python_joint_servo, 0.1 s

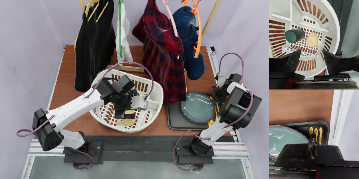R joints -32 102 59 -30 -9 -27, 291 -476 26, 33 -3 -94, -7 -100 1, 0. L joints -50 79 72 -62 15 40, 163 69 185, 3 -44 -90, -100 5 -5, 86. Camera -151 30 965, 48 0 -88, 1 -100 1
right.servo_j([-0.559, 1.782, 1.033, -0.521, -0.151, -0.473])
right.gripper.move(0.000)
left.servo_j([-0.881, 1.375, 1.261, -1.074, 0.256, 0.691])
left.gripper.move(0.086)

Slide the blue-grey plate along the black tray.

right.servo_j([-0.506, 1.713, 0.985, -0.537, -0.138, -0.398])
left.servo_j([-0.816, 1.273, 1.327, -1.207, 0.279, 0.614])
left.gripper.move(0.087)
